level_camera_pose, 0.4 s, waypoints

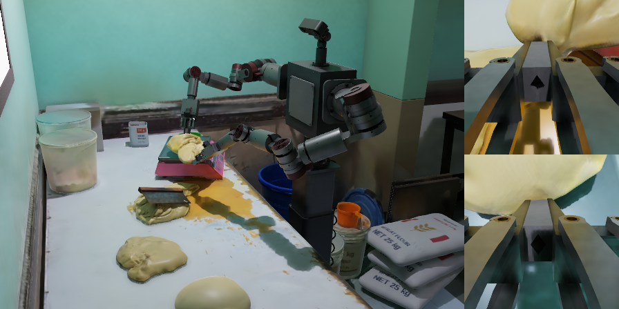R -233 737 2265, -12 88 -47, -97 0 24, 0. L -160 748 1955, -56 58 59, 73 0 69, 0. Camera 907, 0 34 94, 100 0 0
R442684816488588453403500524000 L460687739444558559573500569000

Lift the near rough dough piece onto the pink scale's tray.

R440684820491589454402500520000 L462686746442553561572500569000
